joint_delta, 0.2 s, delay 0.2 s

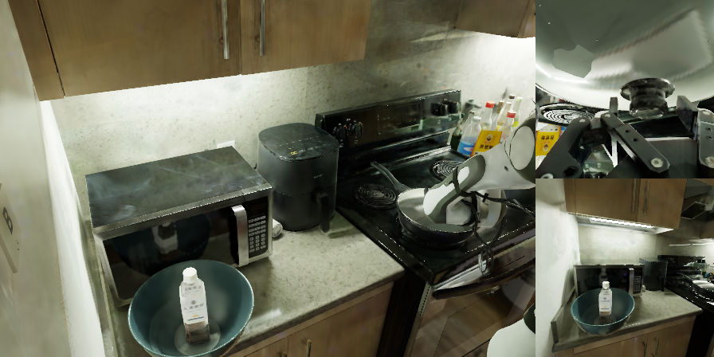R joints -50 20 2 -129 0 193 1, 470 -520 167, 47 -51 -72, 74 67 0, 66. Camera 45 566 827, 67 -55 -50, -63 -77 0

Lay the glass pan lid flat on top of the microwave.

R501496499495501500500496
